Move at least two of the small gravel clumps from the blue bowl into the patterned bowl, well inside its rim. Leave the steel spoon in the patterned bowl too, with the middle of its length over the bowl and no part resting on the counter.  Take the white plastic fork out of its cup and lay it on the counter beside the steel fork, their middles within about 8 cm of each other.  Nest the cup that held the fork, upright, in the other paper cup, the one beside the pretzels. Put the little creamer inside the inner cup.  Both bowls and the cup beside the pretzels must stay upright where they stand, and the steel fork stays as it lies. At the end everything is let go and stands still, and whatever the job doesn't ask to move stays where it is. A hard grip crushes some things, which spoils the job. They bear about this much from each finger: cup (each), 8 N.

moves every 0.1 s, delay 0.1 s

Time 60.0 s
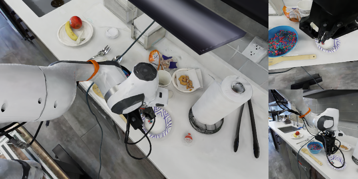C564 R512698316503600497439504579014e418572271

R532503482503498503490
R533506481503497503490
R532515483503498503490
R527519487503498503490
R523521493503498502490
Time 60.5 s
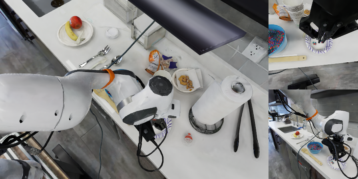C564 R522702306502600497439504579014e425576270

R520518497503498501490
R517511501504498501490
R513507503504498500490
R511505504504498500490
R510504505504498500490
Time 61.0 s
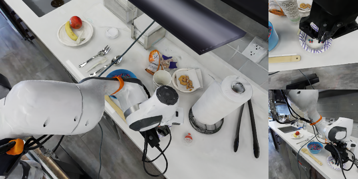C564 R525711303500600496438503579014e431581271

R509504505504498500490
R509503505504498500490
R509503505504498500490
R509503504504498500490
R509501504504498500490
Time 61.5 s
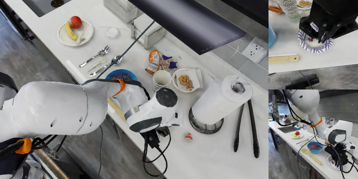C564 R525714303500600496438503579014e432582272

R509499504504498500490
R509496504504498500490
R508494505504498500490
R508493505504498500490
R508493505504498500490
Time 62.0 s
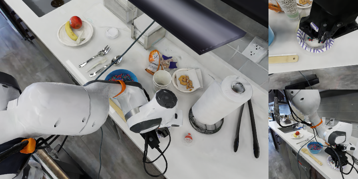C564 R526716303500600496438503578014e433583272

R507494504503499500490
R504496502
R501499502
R498500502
R497501502
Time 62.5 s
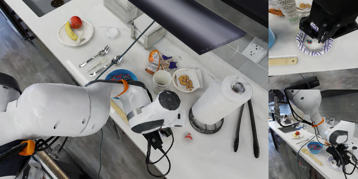C564 R528714304501600499437501578014e434583272

R497501501
hold
hold
hold
hold
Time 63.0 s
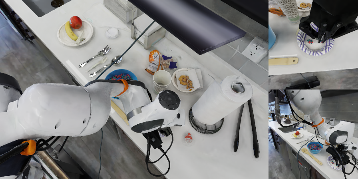C564 R528715304500600499437501578014e434583272

hold
hold
hold
R499491502500500500516
R497483503500500500516
R488468515499501499516
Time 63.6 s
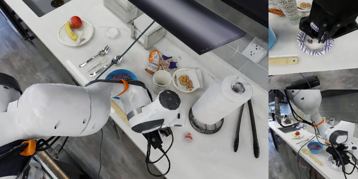C564 R528714304500600499437501578018e433583272

R478455526498501498508
R467448538496502497500
R459446544495502497500
R456457541495502497500
R457469535495502496500
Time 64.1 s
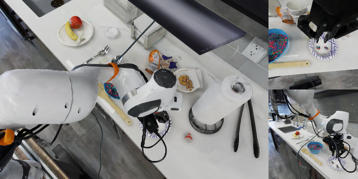C564 R522700318501600499437502578030e426578273

R460480529495502496500
R470489516495502497500
R472491516496502497500
R472489518496502497500
R469487523496502496500
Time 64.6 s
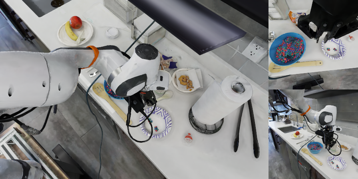C564 R511693331502600496438505578030e419574276

R473488518496501496500
R471487521496501496500
R471487521496502496500
R469486525496502496500
R475488518496502497500
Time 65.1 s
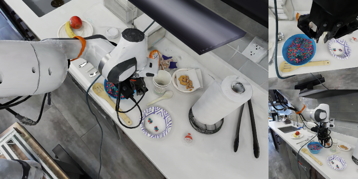C564 R502690342504600493438508578030e415573278

R475487521496501496500
R476486523496502496500
R474484528496502496500
R479486522497502496500
R479487524497502496500
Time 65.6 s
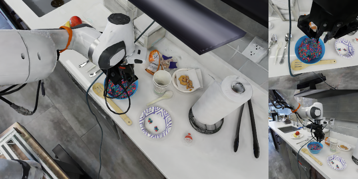C564 R492687353505599491439510578030e412572280

R478487525496502495500
R476487529496502495500
R481490524497501496500
R480493527497501496500
R481497528497501496500
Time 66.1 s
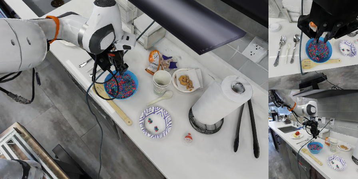C564 R482682364507599489439513578030e409572283

R478500533497502496500
R483502528497502497500
R482503530498502497500
R482503532498502497500
R480502536498501496500
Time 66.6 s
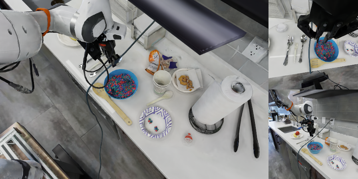C564 R473681374507599487440514579030e408574287

R484502530497501496500
R483502532497501496500
R482503534497502496500
R481503536498502496500
R484503531498502496500
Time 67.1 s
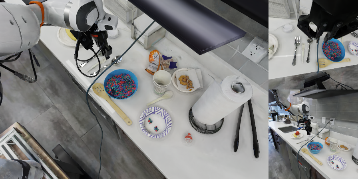C564 R465681386508599486440516578030e408577293

R486503528498501496500
R489503525498501497500
R491503522498501497500
R493503520498502496500
R494503517499502496500
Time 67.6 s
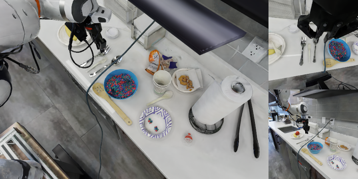C564 R458681395508599485440517578030e408580298

R495503515499501496500
R496502513499501496500
R497502511498501496500
R497502511498501496500
R497502511498501496500
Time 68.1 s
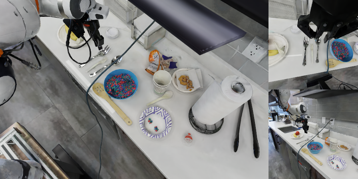C564 R455681399508598485440517578030e408582301

R498503509499501496500
R500503507499501497500
R501503504499501497500
R502502503499501497500
R502502503499501496500
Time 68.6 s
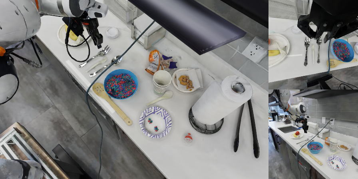C564 R454682401509598484440518578030e408584302

R502502502499501496500
R501502502499501497500
R500502502
hold
hold
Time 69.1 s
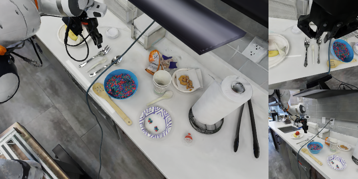C564 R454682402511598484441520579030e408584303

R502500499
R502499499
hold
hold
hold
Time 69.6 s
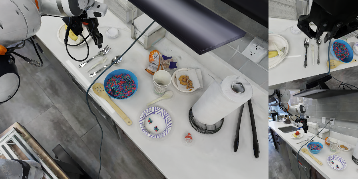C564 R455682402511598483442520579030e408585303

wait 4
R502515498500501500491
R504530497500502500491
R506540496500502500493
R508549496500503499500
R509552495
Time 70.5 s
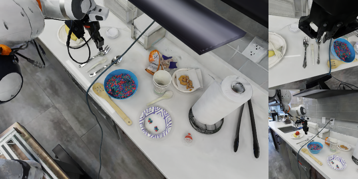C564 R456688401511598482443521579020e409586305

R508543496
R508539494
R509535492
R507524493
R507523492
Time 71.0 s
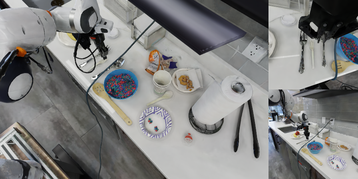C564 R460704398511597480444522580020e412591308

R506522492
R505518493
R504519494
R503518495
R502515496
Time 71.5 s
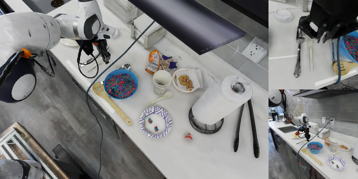C564 R462710396511597480444523580020e413593309

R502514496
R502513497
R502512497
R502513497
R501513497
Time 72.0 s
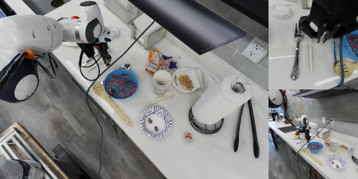C564 R462715395511597480444523580020e414594310

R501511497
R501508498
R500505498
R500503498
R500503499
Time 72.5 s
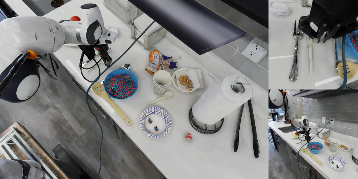C564 R462717395511597480444523580020e414595310

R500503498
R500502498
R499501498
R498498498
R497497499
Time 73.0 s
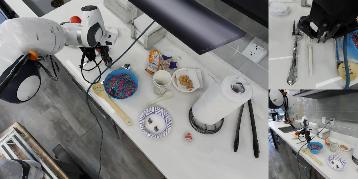C564 R463718395512598482445522580020e414595310

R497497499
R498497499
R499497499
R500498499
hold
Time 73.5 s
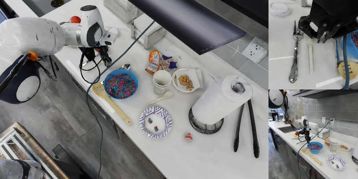C564 R462718395512598482444521580020e415594309

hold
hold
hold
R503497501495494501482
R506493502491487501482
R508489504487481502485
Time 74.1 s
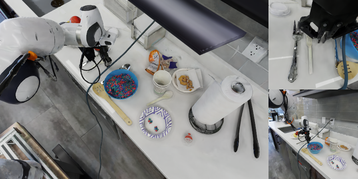C564 R463717394512597481443523579012e414594309

R510488508486478503495
R511491512485476503500
R512494513484475504500
R513498514484475504500
R514499514484475504498
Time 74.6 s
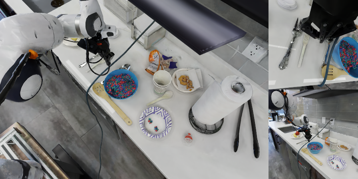C564 R466710393517593469425533557002e414597312

R517500513484476504498
R518501512484476504498
R520502511484476504498
R522503511483475504498
R523503510483475503498
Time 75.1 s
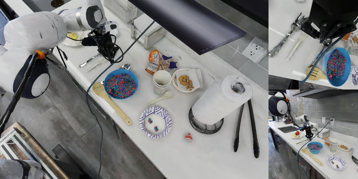C564 R472708394525587458412538527002e415605317

R524503510483475503498
R523504509484476503498
R521503508485478503498
R517504508487482502498
R514504506489486502498
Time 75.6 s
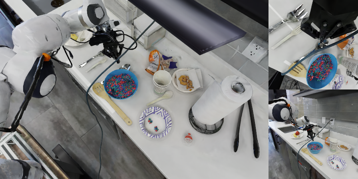C564 R480707394535580451407538495002e415613321

R511505505491488502498
R510505504492489502498
R509505503492489501498
R509505503492490501498
R508506504493491501498
